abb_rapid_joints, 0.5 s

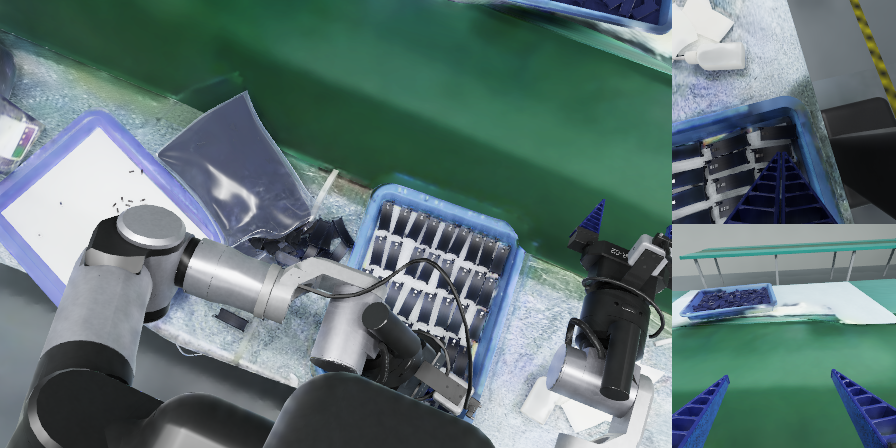R joints -8 -14 -2 -90 -12 15 -87, 543 -301 137, 97 -1 -24, -1 -100 -1, 103. L joints -50 29 -74 -106 54 52 109, 189 -119 66, -13 -60 -79, -98 21 0, 4. Camera 135 22 1155, 22 9 -97, 38 -93 0
T_ROB_R: MoveAbsJ [-8.4,-14.0,-2.0,-90.2,-12.1,15.4,-86.9], vmax, fine, tool0;
T_ROB_R: g_MoveTo 103.4;
T_ROB_L: MoveAbsJ [-49.5,28.9,-74.2,-106.3,54.0,51.8,108.7], vmax, fine, tool0;
T_ROB_L: g_MoveTo 3.9;

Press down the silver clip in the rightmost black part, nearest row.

T_ROB_L: MoveAbsJ [-50.7,20.3,-75.7,-90.6,61.7,48.7,116.0], vmax, fine, tool0;
T_ROB_L: g_MoveTo 2.9;
